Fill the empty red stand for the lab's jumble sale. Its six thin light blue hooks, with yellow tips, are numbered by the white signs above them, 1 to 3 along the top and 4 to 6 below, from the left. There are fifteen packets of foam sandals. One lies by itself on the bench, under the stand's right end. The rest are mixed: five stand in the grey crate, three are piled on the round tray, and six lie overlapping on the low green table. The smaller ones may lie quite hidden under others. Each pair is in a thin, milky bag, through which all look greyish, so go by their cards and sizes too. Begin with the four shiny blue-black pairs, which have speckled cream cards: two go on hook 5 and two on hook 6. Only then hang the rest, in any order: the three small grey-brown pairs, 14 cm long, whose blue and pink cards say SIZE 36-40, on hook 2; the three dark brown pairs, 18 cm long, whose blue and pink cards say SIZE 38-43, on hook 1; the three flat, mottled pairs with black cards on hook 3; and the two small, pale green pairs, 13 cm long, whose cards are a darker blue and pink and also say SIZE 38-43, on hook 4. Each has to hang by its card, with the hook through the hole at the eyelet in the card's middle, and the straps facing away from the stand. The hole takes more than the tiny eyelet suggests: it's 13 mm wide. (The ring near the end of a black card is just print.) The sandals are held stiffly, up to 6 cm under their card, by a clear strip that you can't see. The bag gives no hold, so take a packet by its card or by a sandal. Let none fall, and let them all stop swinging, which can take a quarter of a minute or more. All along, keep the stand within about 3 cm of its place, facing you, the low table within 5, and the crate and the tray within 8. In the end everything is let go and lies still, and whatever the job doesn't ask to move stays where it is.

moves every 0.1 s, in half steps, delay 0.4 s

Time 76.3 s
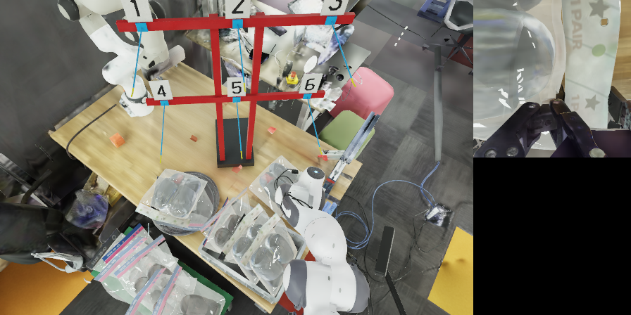C560 R570840372491599491573501431048e562713276

hold
R499490496499512502490
R498482490497522503490
R495468481491536506490
R492462475490546509490
R491454473488556511490
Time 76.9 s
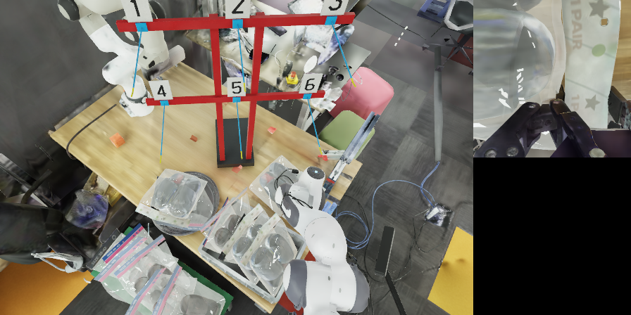C560 R570840372490599492570501429048e562712276

R490452469488562511490
R490450468486562512490
R489450472485562514490
R490456478487556514490
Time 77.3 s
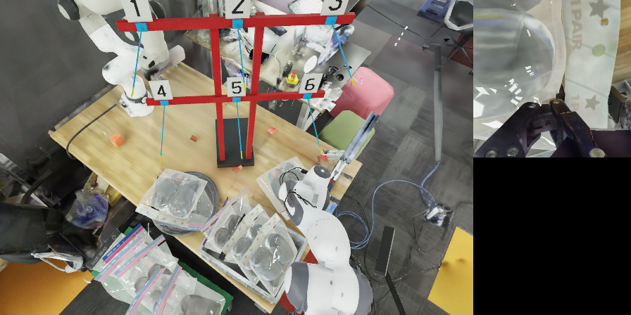C560 R569832369482598490543499410048e562708272

R493462481489548513490
R491466482490546511490
R492466484489544513490
R495466487491544513490
